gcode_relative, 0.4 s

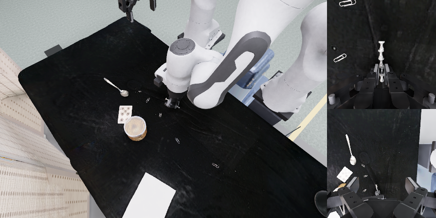R 330 -258 318, 0 0 -100, -100 3 0, 85. L 361 -38 20, 0 0 -100, -99 -15 0, 10. Camera 651 206 704, -30 -34 -89, -74 67 0

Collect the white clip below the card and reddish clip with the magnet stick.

T2 G91 G1 X22.9 Y-30.2 Z19.0 A0.0 B0.0 C3.5 S0.1
